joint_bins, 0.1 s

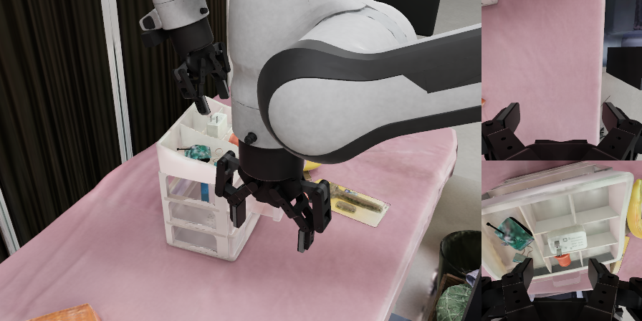R joints -1 35 26 -71 -10 85 -18, 607 -50 291, -31 -4 -95, -4 -100 5, 58. L joints -1 -40 0 -153 -1 113 45, 332 246 309, -1 -1 -100, -100 1 1, 85. Camera 114 689 760, 42 -71 -57, -87 -50 -1

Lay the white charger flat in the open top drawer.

131 136 128 141 125 118 122 173 128 128 128 128 128 128 128 255
